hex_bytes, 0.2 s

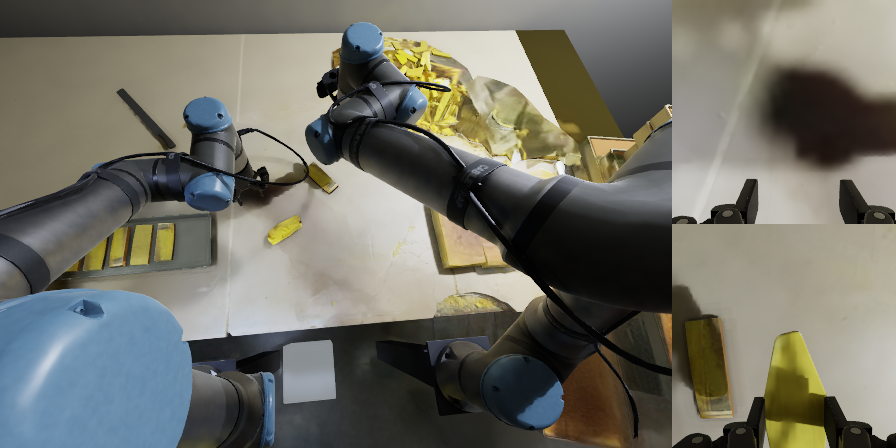R 57 637 497, -1 99 11, 79 -6 61, 42. L -212 700 347, 0 100 0, 89 0 46, 57. Camera 765, 4 93 36, 100 -4 0

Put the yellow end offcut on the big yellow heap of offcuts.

947A8785D7B6879890F8E8019808068027FE7835BD
